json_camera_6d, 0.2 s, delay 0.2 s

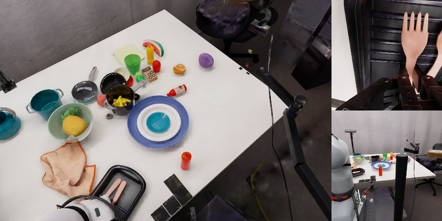R -180 314 790, 21 18 96, -91 -32 26, 12. Camera 857, -1 -55 -83
{"arm": {"position": [-0.180, 0.314, 0.790], "rotation": [-0.355, 0.929, -0.098, -0.910, -0.320, 0.263], "gripper": 0.012}}

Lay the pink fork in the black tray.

{"arm": {"position": [-0.192, 0.315, 0.796], "rotation": [-0.360, 0.925, -0.121, -0.918, -0.328, 0.224], "gripper": 0.000}}
